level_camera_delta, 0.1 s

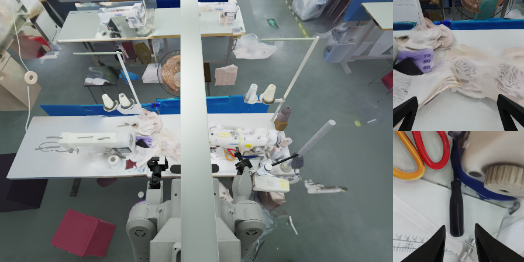R 326 1410 554, 23 83 51, 86 -41 28, 34. L -278 1337 567, -4 34 94, 100 2 3, 89. Camera 1471, -1 86 51, 100 1 0

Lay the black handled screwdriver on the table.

R505521507496502508501 L500500500500500500500
